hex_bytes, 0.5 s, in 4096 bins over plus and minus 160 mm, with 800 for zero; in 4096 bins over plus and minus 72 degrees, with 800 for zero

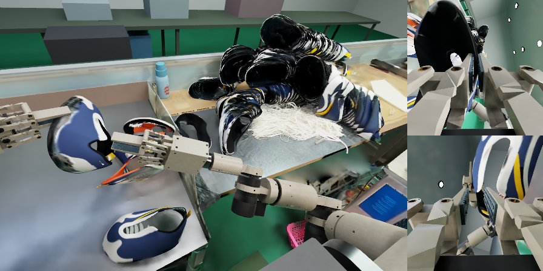R -146 302 282, -97 -25 -3, -26 96 11, 21. L -262 263 311, 70 12 70, 25 -96 -8, 5. Base. Head -26 45. Camera 631, 6 69 72, 100 -9 0

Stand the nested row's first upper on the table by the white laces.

77F8467FD7F07C36BDB7E800800800800800800FFF800800800800800
